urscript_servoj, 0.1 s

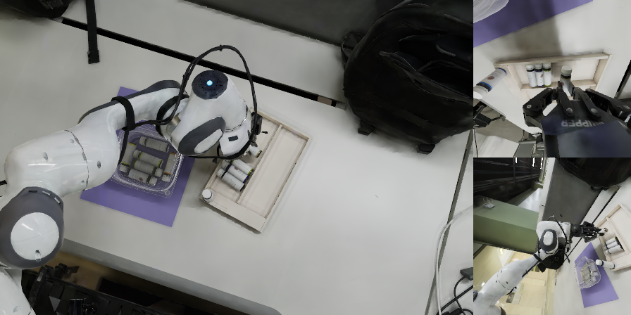R joints 37 65 -53 -100 45 133 75, 617 -169 63, -9 -28 -96, 95 -31 0, 22. Camera 353 -221 1334, 18 6 -98, 29 -96 -1
servoj([0.6519, 1.1313, -0.9261, -1.7412, 0.7828, 2.3258, 1.3113])
rq_move(191)

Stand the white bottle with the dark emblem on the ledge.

servoj([0.6237, 1.0981, -0.9096, -1.7517, 0.7994, 2.3217, 1.2615])
rq_move(254)
